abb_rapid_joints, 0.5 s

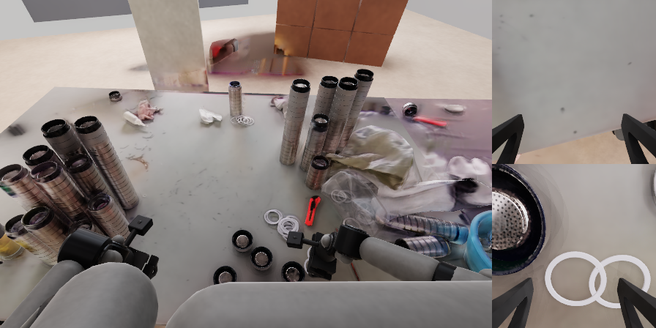R joints -4 42 -48 -103 -19 48 -38, 359 -143 29, 4 15 -99, 95 -33 -1, 71. L joints 42 56 26 -138 29 70 -20, 311 340 131, 23 -7 -97, -31 -95 -1, 84. Torso joints 720. Base. Camera 64 62 771, 69 0 -72, 0 -100 0
T_ROB_R: MoveAbsJ [-3.7,42.1,-47.8,-102.6,-19.1,48.3,-38.3], vmax, fine, tool0;
T_ROB_R: g_MoveTo 71.1;
T_ROB_L: MoveAbsJ [42.0,56.3,26.4,-137.6,28.8,69.9,-19.6], vmax, fine, tool0;
T_ROB_L: g_MoveTo 84.4;
Set_torso [720.0];
Set_base [0.0,0.0,0.0];

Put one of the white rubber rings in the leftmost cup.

T_ROB_R: MoveAbsJ [-3.1,40.6,-47.4,-99.8,-19.9,46.8,-38.0], vmax, fine, tool0;
T_ROB_R: g_MoveTo 72.1;
T_ROB_L: g_MoveTo 83.8;
Set_base [-0.1,0.0,0.0];
